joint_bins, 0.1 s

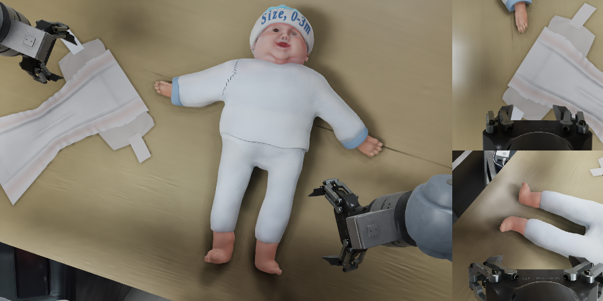R joints -119 -43 63 123 38 -8 -32, 287 -95 116, -10 40 -91, 87 49 12, 103. L joints 39 -21 -7 -90 12 1 76, 454 436 77, 19 -16 -97, -97 10 -21, 67. Camera 175 31 1090, 20 6 -98, 30 -95 0

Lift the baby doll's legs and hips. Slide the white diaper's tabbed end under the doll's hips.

128 125 128 131 118 131 131 255 114 126 143 134 132 120 130 156
